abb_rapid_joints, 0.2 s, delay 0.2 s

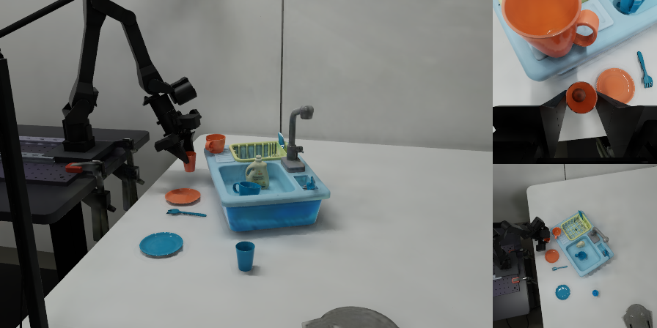R joints 36 105 31 5 18 39, 269 132 87, 46 -5 -89, -11 -99 0, 37. Camera 695 -1136 590, -18 91 -37, 98 20 0
MoveAbsJ [36.3,104.7,30.7,5.1,18.1,39.3], vmax, fine, tool0;
g_MoveTo 36.8;

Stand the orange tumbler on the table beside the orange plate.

MoveAbsJ [36.2,111.7,30.2,12.5,18.0,39.3], vmax, fine, tool0;
g_MoveTo 30.8;
